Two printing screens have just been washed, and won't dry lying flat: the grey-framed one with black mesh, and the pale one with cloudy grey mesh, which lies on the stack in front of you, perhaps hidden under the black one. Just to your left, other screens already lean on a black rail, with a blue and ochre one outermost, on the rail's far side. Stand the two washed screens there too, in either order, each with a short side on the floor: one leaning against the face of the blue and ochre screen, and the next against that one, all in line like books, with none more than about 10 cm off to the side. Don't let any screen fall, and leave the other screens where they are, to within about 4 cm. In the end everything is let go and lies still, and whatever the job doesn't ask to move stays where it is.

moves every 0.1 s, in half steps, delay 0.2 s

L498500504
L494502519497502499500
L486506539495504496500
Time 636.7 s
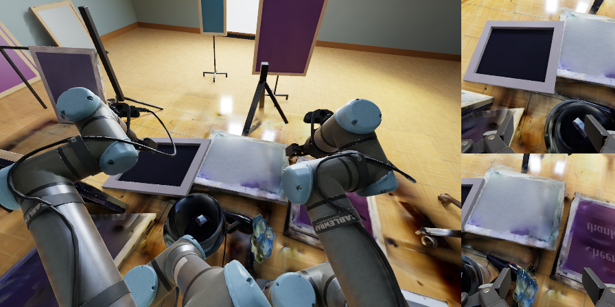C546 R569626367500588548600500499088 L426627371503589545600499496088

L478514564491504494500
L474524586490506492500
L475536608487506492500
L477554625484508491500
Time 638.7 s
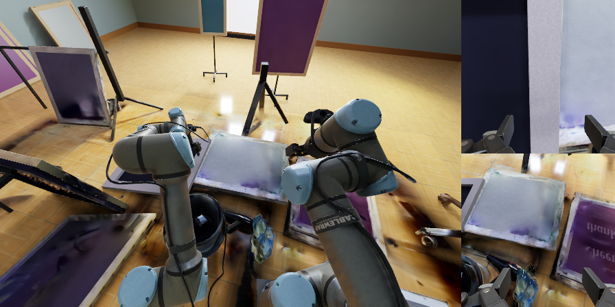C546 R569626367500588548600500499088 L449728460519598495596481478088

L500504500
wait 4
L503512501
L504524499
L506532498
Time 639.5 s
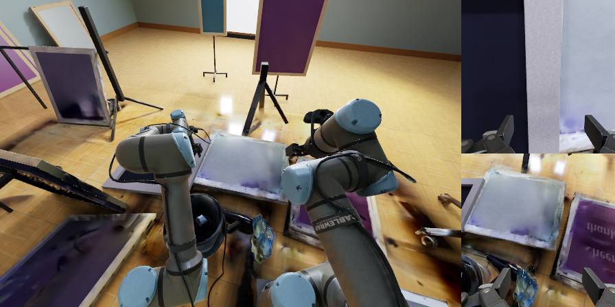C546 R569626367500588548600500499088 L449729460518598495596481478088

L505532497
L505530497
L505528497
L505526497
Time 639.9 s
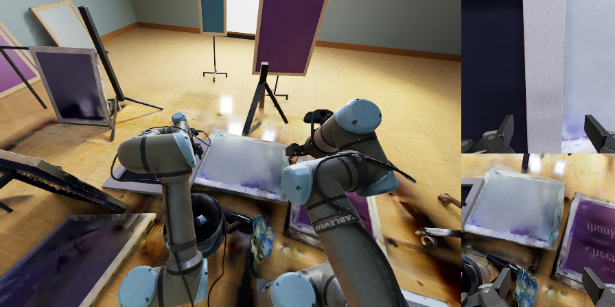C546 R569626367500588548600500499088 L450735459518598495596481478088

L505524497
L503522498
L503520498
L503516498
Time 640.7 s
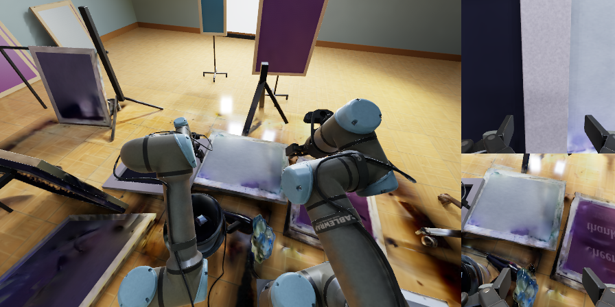C546 R569626367500588548600500499088 L451742459518598495596481478088

L503510498
L503510498
L503508498
L502510499
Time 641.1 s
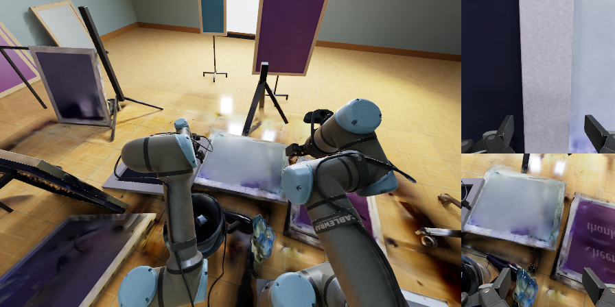C546 R569626367500588548600500499088 L452743459518598495596481478088

L502508499
L502508499
L502506499
L502506499
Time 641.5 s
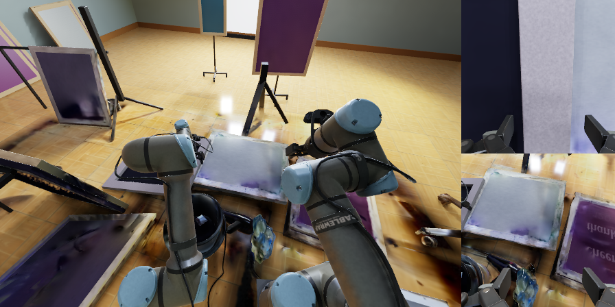C546 R569626367500588548600500499088 L452745459518598495596481478088

L502506499
L503506498
L503508498
L502508496
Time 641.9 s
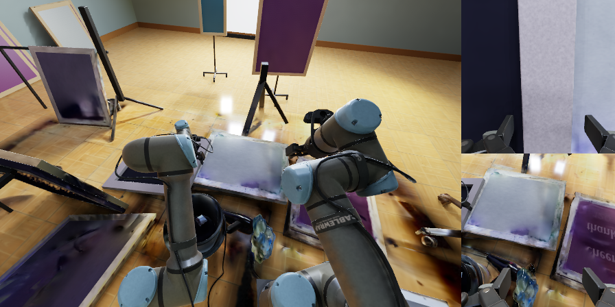C546 R569626367500588548600500499088 L452745459518598495596481478088

L501508497
L502506499
L502506499
hold
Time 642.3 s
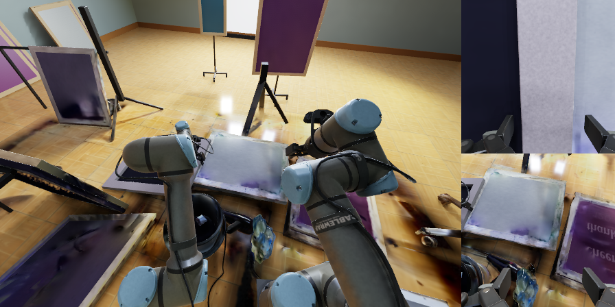C546 R569626367500588548600500499088 L452747459518598495596481478088

hold
hold
hold
L500498500501500502460
L500496500501500502460
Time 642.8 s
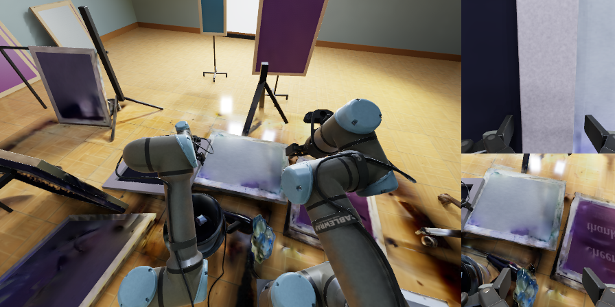C546 R569626367500588548600500499088 L452747459518598495596481478088

L498496501501500502460
L498494501500500500460
L500492500500500500460
L500492500500500500460
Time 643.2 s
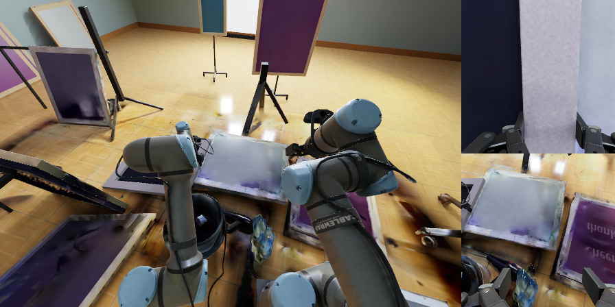C546 R569626367500588548600500499088 L452747459517598495596482478059

L500492500500500500460
L498492501
L499492503
L499492503
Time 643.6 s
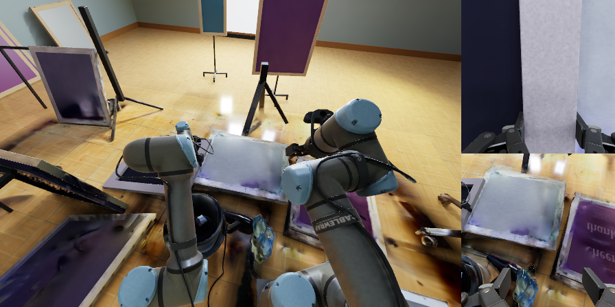C546 R569626367500588548600500499088 L452747458518598495596482478059

L499494503
L499494503
L499496503
L498496501
hold
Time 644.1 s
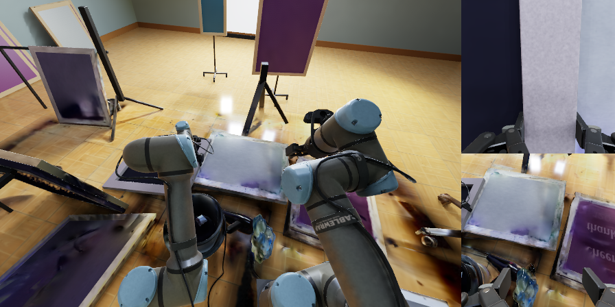C546 R569626367500588548600500499088 L452746458518598495596482478059

hold
hold
hold
L510496500
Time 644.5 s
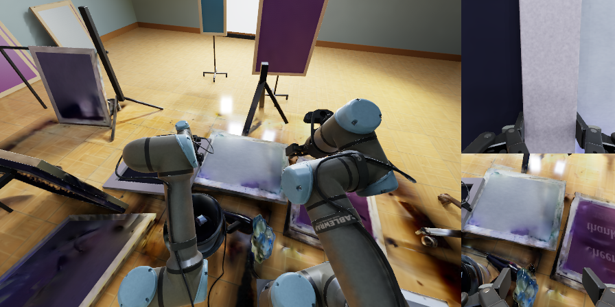C546 R569626367500588548600500499088 L452746459518598495596482478059

L520490498501500497490
L530484498
L532482497499502496490
L532484497
L532482497499502496490
L528484498
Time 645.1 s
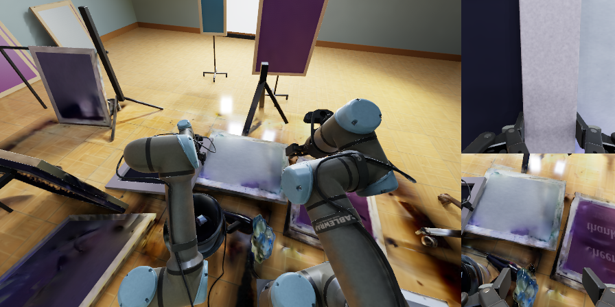C546 R569626367500588548600500499088 L457743458519598495595480477059

L528488498
L530492498499500498490
L536492499
L536492499499500496490
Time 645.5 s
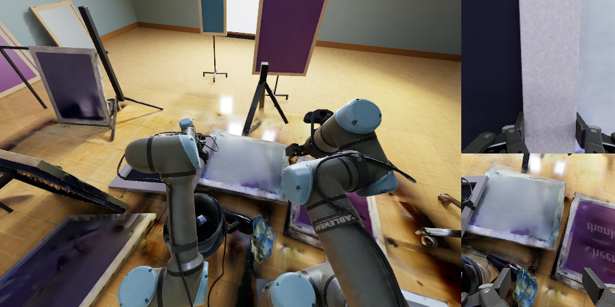C546 R569626367500588548600500499088 L462741458521598495595479477059

L536492499
L534490500
L536492499
L524494500
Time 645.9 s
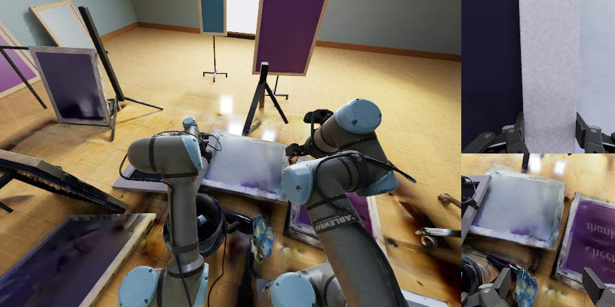C546 R569626367500588548600500499088 L468740458522597495595477477059

L524494500
L527492501499500498490
L536490499
L534490500499500496490
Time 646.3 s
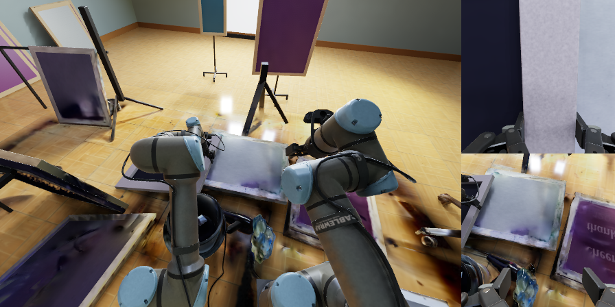C546 R569626367500588548600500499088 L473739458522597495594477477059

L535492498
L534490500
L538490498
L524492500
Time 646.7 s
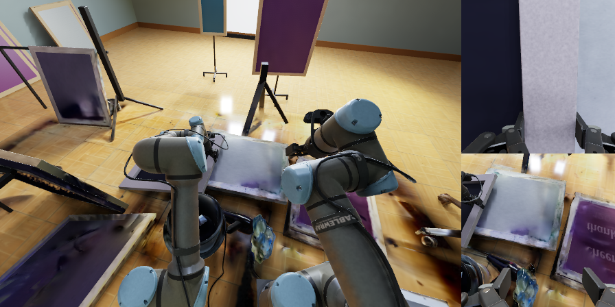C546 R569626367500588548600500499088 L479737458524597494594475477059

L523494498
L524494500499500498490
L530492501
L527492501
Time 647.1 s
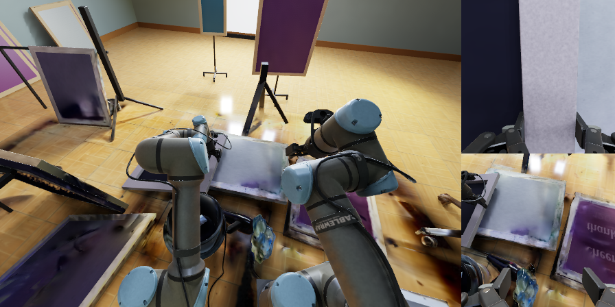C546 R569626367500588548600500499088 L483736458524597494594475477059

L525496497499500498490
L522498497
L520498498
L519498499
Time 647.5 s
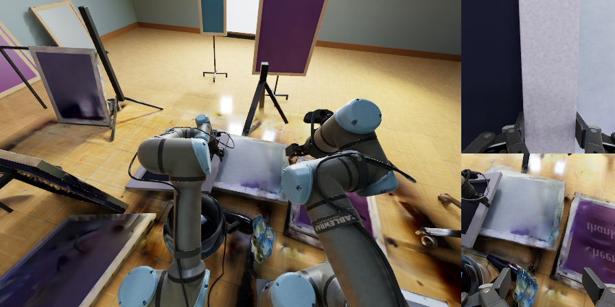C546 R569626367500588548600500499088 L487734458525597494594474477059

L517498500499500498490
L516500499
L516500499
L515504497
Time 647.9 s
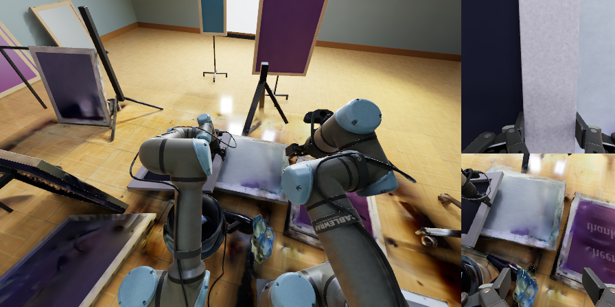C546 R569626367500588548600500499088 L490733458526596494594474477059

L513502498
L509504499
L509506499
L506508498
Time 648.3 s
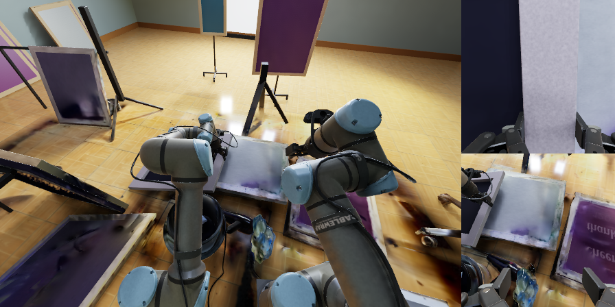C546 R569626367500588548600500499088 L492732458526596494594474477059

L508510497
L508510497
L509510499
L508510497
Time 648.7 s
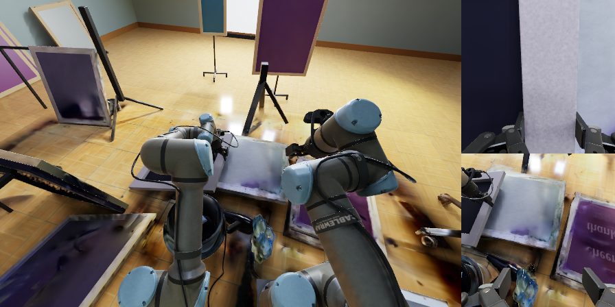C546 R569626367500588548600500499088 L493733458526596494594474477059

L508510497
L508510497
L508510497
L508512497
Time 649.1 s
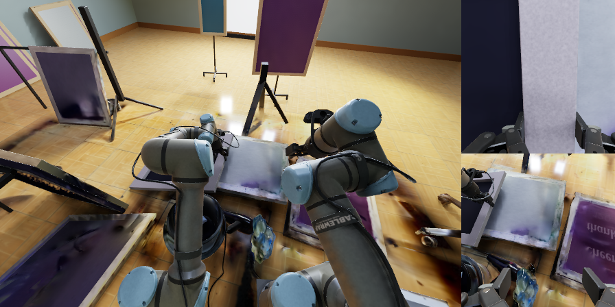C546 R569626367500588548600500499088 L494733458526596494594474477059

L509510499
L509510499
L509510499
L508510497
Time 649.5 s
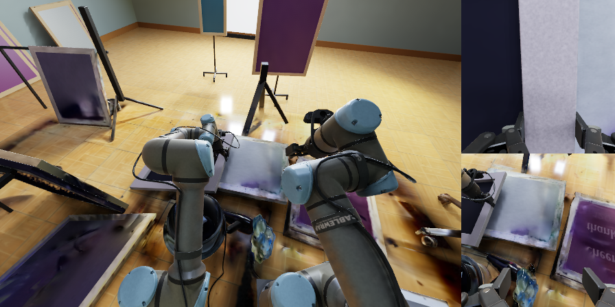C546 R569626367500588548600500499088 L494734458526596494594474477059

L505508497
L503506498
L503506498
L503506498
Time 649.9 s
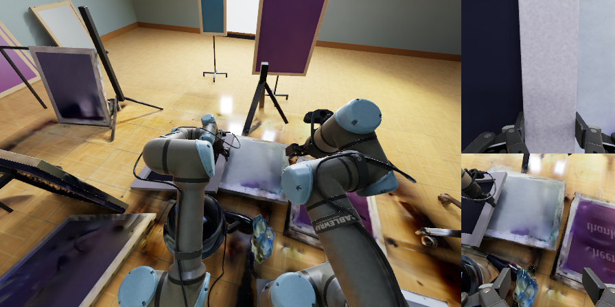C546 R569626367500588548600500499088 L495734458526596494594474477059

L502504499
hold
hold
hold
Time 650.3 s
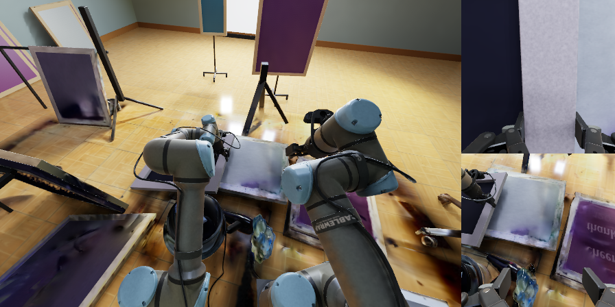C546 R569626367500588548600500499088 L495735458526596494594473477059

hold
L501500497501500502528
L501500497501500502528
L499500498501500502528
L498496504500500500521
L498496504500500500507
